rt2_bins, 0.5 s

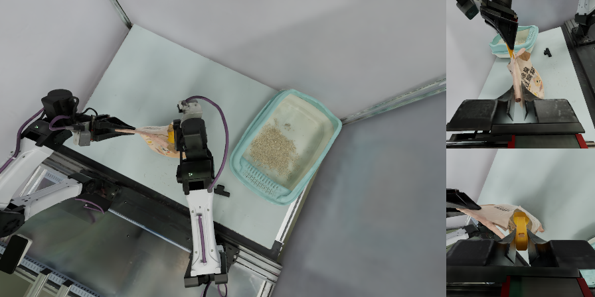R 359 5 269, 35 67 -65, 59 -70 -40, 21. L 295 168 266, 23 -96 -13, -91 -17 -38, 12. Camera 313 -176 907, 11 4 -99, 44 -90 1

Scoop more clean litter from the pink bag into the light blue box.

0 128 128 117 125 126 128 255 128 128 128 128 128 128 255
